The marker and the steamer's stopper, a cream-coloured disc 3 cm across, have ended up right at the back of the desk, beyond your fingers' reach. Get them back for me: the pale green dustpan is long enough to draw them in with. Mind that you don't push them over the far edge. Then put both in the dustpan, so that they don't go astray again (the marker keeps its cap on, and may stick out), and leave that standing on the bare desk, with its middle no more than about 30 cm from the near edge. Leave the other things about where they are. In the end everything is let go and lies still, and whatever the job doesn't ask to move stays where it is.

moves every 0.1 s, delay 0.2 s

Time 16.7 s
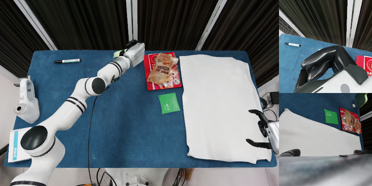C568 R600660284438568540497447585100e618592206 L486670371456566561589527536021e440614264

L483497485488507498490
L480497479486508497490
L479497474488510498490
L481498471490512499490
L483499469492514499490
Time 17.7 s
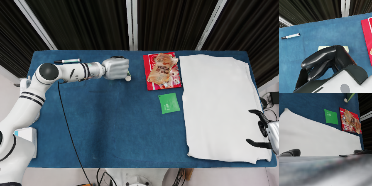C568 R600660284438568540497447585100e618592206 L473670348477584548596528496021e421610261

L493501479499507501490
L494501483499506501490
L491489492500502501490
L488477500501497500490
L474470511505491501490
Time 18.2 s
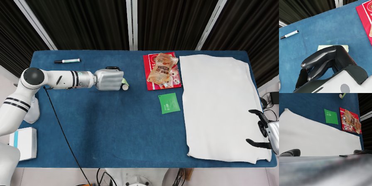C568 R600660284438568540497447585100e618592206 L469669338483586549595528484021e412609257

L461471516507487502490
L457480517507486502490
L462488515507488502490
L468493513505489502490
L468495514505489502490
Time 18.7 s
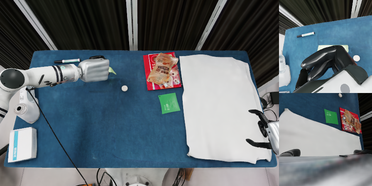C568 R600660284438568540497447585100e618592206 L455658343474581552596529503021e402603252

L467496516506488502490
L468499514505489501490
L469500514505489501490e495507494
L467501516505488501490
L471501516506489501490
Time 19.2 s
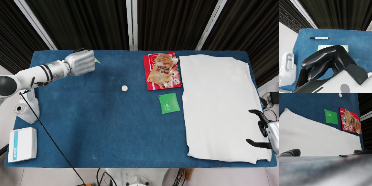C568 R600660284438568540497447585100e618592206 L439656351462576552592530524021e398603248

L471503516505489501490
L468507517505488501490
L470507516505488501490
L471509516505489501490
L473510516504490502490
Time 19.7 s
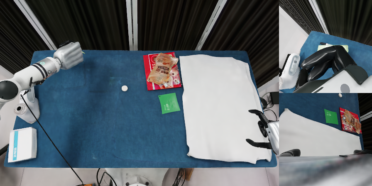C568 R600660284438568540497447585100e618592206 L424657359450571550585528545021e398607247

L476510515504490501490
L483507512503493501490
L487508508502495500490
L491508507502496500490
L493509505502496499490
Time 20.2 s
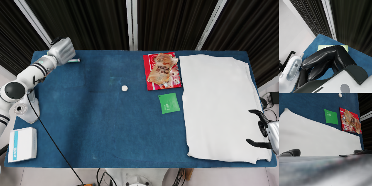C568 R600660284438568540497447585100e618592206 L413661366441566547576527559021e402612249

L495507504501497499490
L495505503
L495505503501498500490
L496506503
L496505503501498500490
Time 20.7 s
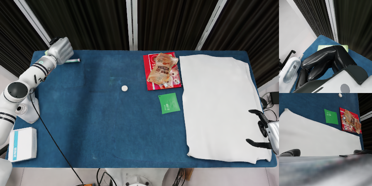C568 R600660284438568540497447585100e618592206 L409664368439565545574525563021e405616250

L497504502
L498502501
hold
hold
hold
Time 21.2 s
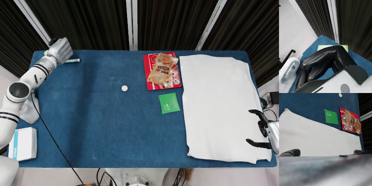C568 R600660284438568540497447585100e618592206 L408666369438565545572525565021e408619250

L504510501502500501490
L508519501504501503490
L509526499
L505524498501499499490
L503519499
L504516499
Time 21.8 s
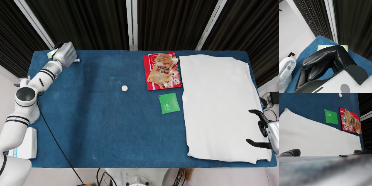C568 R600660284438568540497447585100e618592206 L410671370436560548572525564021e412624250

L501504496496501496490
L500495492492503494490
L497485488488506496490
L497484485486506494490
L500484478485508495490
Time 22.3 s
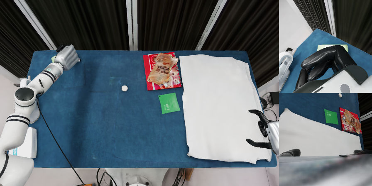C568 R600660284438568540497447585100e618592206 L412675367442569544575524561021e412623250

L505486472485508494490
L503489467487509496490
L499493465489509496490
L496497478494505498490
L497497479496504499490
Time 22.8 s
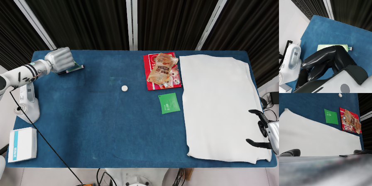C568 R600660284438568540497447585100e618592206 L414669354456584532585528544021e403610250

L499497475496505498490
L497499476496504499490
L498499480497502499490
L500499483498502500490
L499500484
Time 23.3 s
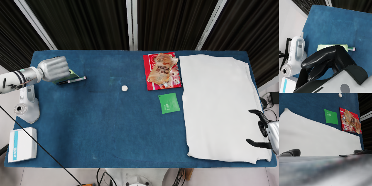C568 R600660284438568540497447585100e618592206 L413668343461588528589528535021e397608245

L499500487499501500490
L498500492
L499500494499501500490
L500500493
L499500492
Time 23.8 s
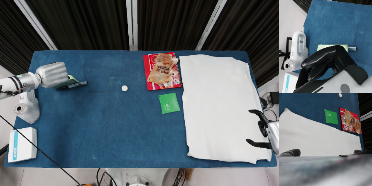C568 R600660284438568540497447585100e618592206 L413668337462589527590528533021e393607240

L499499492
L498500493499500500490
L498500496
L499501498
L498500499
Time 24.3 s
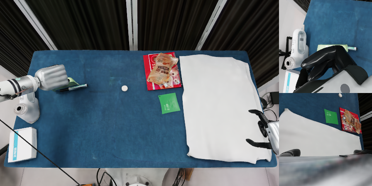C568 R600660284438568540497447585100e618592206 L414668334463589527591528532021e391607238

L498501499
hold
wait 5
L501487499499498498490
L502474499498496495490
L504468500498493491490
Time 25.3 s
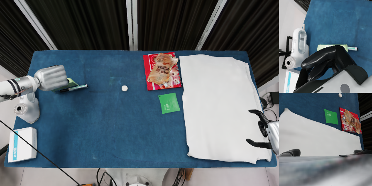C568 R600660284438568540497447585100e618592206 L413668333463590525590528532021e391606237

L505470500497489488490
L504476498496488487490
L503481498496488487490
L503487496496488487490
L503490496496488487490
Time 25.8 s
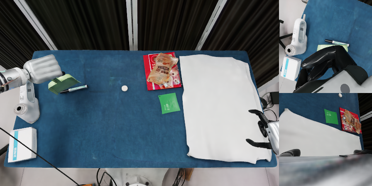C568 R600660284438568540497447585100e618592206 L415656332476596514588515544021e389600236

L503493494496488487490
L503495494496488486490
L503498493496488486490
L503500492496487487490
L504503490496488487490
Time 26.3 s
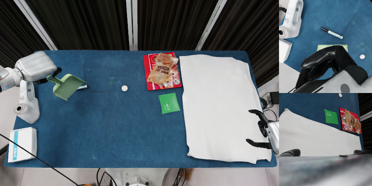C568 R600660284438568540497447585100e618592206 L416652328501600501577498564021e386599230

L504505489496488487490
L505507488495488486490
L507509487495488486490
L507511486495488486490
L508513485495488486490
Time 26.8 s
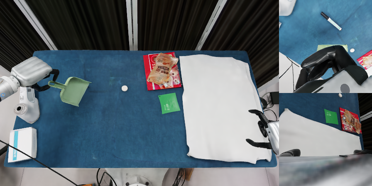C568 R600660284438568540497447585100e618592206 L418653324524597496560488579021e383601223

L508514484495487486490
L509516483495487486490
L511518482495488486490
L512519482495488486490
L513520481495488486490
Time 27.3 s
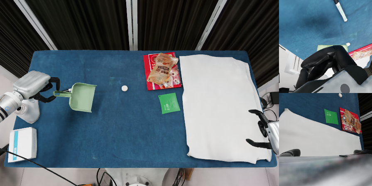C568 R600660284438568540497447585100e618592206 L421660316548587496537484592021e381603213

L514521480496487486490
L516522479495487485490
L517523478495487485490
L518524479495488486490
L519525479495488485490
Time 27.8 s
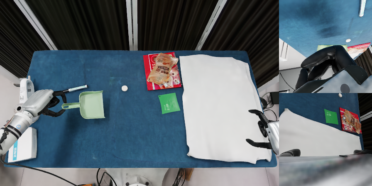C568 R600660284438568540497447585100e618592206 L427670306569573502512487598021e381609203

L513515487497492490490
L513516487497492491490
L516520485497490489490
L516519485497493490490
L514519488498493491490
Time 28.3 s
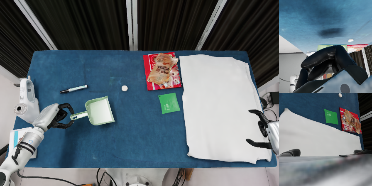C568 R600660284438568540497447585100e618592206 L434682297582557512490495599021e386620194

L514522487497492491490
L514521487497493492490
L508519494499496496490
L504519498500498498490
L502517500
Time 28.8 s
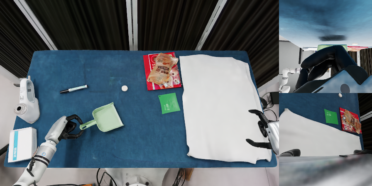C568 R600660284438568540497447585100e618592206 L441692290587546519478502598021e396632184

L501509501
L500508501
L499509500
L499510500
L500509500
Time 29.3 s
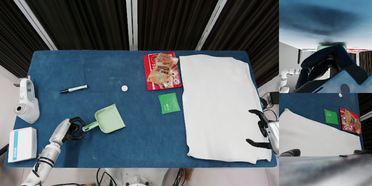C568 R600660284438568540497447585100e618592206 L442698290588544520477502597021e403638182

L500505500
L500505501
L500506501
L500507500
L500505500
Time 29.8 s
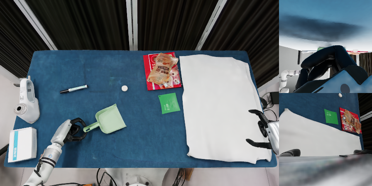C568 R600660284438568540497447585100e618592206 L442702289587544520477502597021e407641182

L500502501
L500501501
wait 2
L500500501500500500527
L499500500500500500527
L499500500500500500520
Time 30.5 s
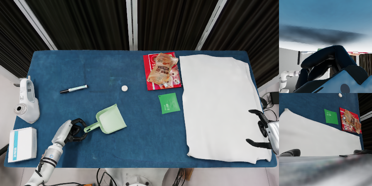C568 R600660284438568540497447585100e618592206 L442704289588544520477502597021e409643182

L500499500500500500506
hold
hold
hold
L499486504499500502506
